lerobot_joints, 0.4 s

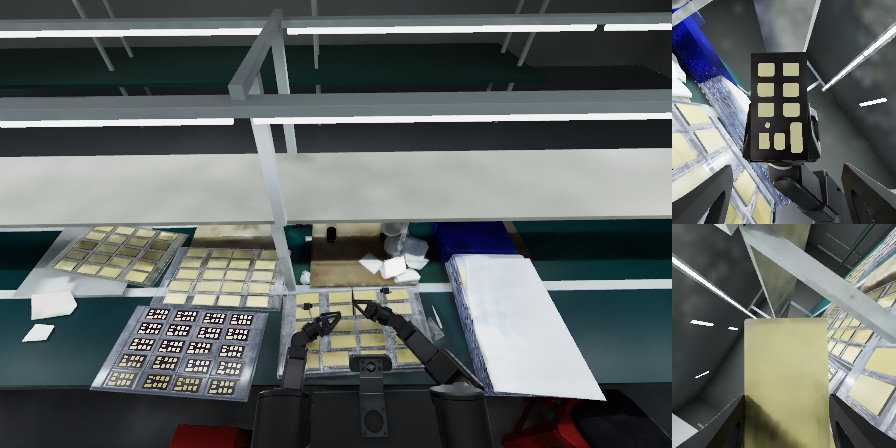R joints -21 23 42 -83 -98 31 24, 431 -11 214, 36 91 22, 57 -3 -82, 53. L joints 3 -7 -6 86 94 -36 -55, 391 60 194, 38 -89 26, -57 0 82, 71. Camera -118 76 1256, 68 -1 -73, -3 -100 -1
{"right_j1.pos": -21.4, "right_j2.pos": 23.4, "right_j3.pos": 41.7, "right_j4.pos": -83.2, "right_j5.pos": -98.4, "right_j6.pos": 31.5, "right_j7.pos": 24.0, "right_grip.pos": 53, "left_j1.pos": 3.0, "left_j2.pos": -7.5, "left_j3.pos": -5.9, "left_j4.pos": 86.4, "left_j5.pos": 93.6, "left_j6.pos": -35.7, "left_j7.pos": -54.9, "left_grip.pos": 71}

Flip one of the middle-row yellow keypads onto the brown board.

{"right_j1.pos": -21.1, "right_j2.pos": 22.1, "right_j3.pos": 41.5, "right_j4.pos": -83.6, "right_j5.pos": -97.3, "right_j6.pos": 31.2, "right_j7.pos": 22.9, "right_grip.pos": 46, "left_j1.pos": 3.6, "left_j2.pos": -6.4, "left_j3.pos": -6.4, "left_j4.pos": 86.3, "left_j5.pos": 92.6, "left_j6.pos": -34.8, "left_j7.pos": -54.3, "left_grip.pos": 72}
